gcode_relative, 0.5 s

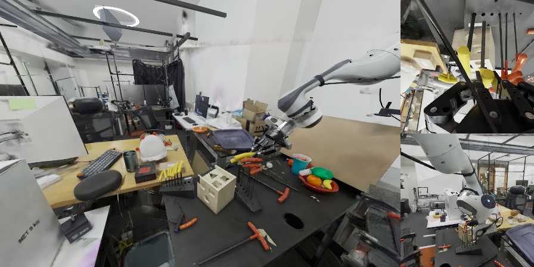R 582 -57 236, 32 67 -67, -93 35 -10, 19. Camera 324 529 564, 71 -61 -35, -65 -76 1

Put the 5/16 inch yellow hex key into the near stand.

G91 G1 X0.4 Y-0.2 Z-0.1 A0.0 B0.0 C0.0 S0.2
